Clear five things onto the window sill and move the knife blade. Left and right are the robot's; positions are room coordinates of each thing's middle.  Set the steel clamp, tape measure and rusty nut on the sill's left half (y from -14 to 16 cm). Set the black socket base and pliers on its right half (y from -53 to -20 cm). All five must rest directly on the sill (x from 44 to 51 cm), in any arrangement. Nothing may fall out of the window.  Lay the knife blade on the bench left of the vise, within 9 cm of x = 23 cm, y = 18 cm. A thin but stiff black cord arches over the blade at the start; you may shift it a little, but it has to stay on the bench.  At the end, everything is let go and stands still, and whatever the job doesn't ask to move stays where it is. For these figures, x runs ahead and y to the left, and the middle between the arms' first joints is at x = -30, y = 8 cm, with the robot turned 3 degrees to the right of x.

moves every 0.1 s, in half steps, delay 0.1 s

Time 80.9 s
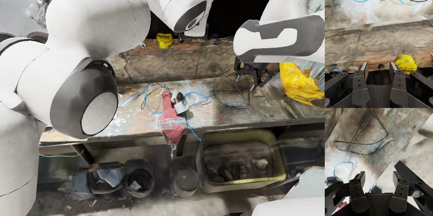C556 R577650380500600500568500427053e577534272 L525636429498591540400497502040e457563307

done
